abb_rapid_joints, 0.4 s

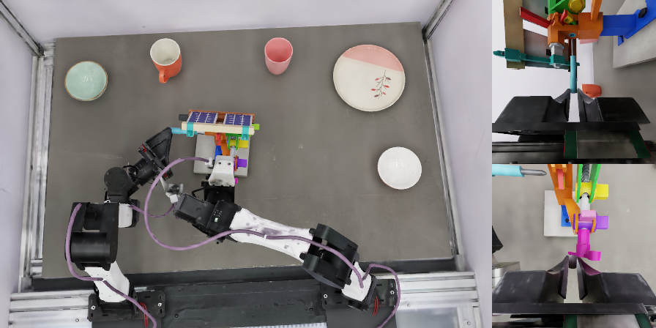R joints 65 113 89 -46 48 62, 280 37 109, 75 -11 -65, -13 -99 3, 15. L joints -4 110 31 80 49 90, 423 170 142, 60 -80 0, 1 1 -100, 15. Camera -14 -11 1441, 26 -1 -97, -5 -100 0
T_ROB_R: MoveAbsJ [64.6,113.5,89.0,-45.6,48.0,61.9], vmax, fine, tool0;
T_ROB_R: g_MoveTo 15.0;
T_ROB_L: MoveAbsJ [-4.1,109.8,31.1,80.4,48.8,89.8], vmax, fine, tool0;
T_ROB_L: g_MoveTo 14.5;

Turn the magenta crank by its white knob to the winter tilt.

T_ROB_R: MoveAbsJ [64.3,111.7,87.2,-44.7,48.8,61.8], vmax, fine, tool0;
T_ROB_R: g_MoveTo 13.0;
T_ROB_L: g_MoveTo 0.0;
